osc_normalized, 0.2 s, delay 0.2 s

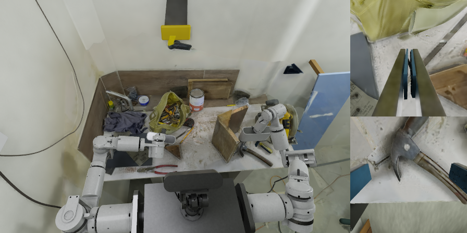R 403 -423 92, -2 1 -100, -2 -100 0, 94. L 500 101 80, 47 -4 -88, -23 -97 -8, 2. Camera -103 48 1203, 56 -2 -83, -7 -100 -2

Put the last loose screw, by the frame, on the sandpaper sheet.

[0.000, 0.000, 0.000, 0.000, 0.000, 0.000, -1.00, -0.040, 0.273, -0.042, 0.050, 0.057, 0.114, 1.00]
